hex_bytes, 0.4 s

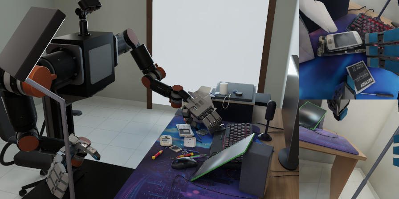R -240 650 1009, 88 36 -32, 43 -31 85, 141, tips -102 -34 149, -164 -200 127, -135 -219 125, -105 -237 123. L 305 731 1527, 41 85 35, 79 -14 -59, 48, tips -100 61 138, -106 126 140, -76 138 136, -46 147 129. Camera 754, 0 34 94, 100 0 0

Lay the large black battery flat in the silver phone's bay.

80080080080080080000E8008008008008008008008008008008008007E97F38247F97FC7FEAA5800800800800800800800800800800800800
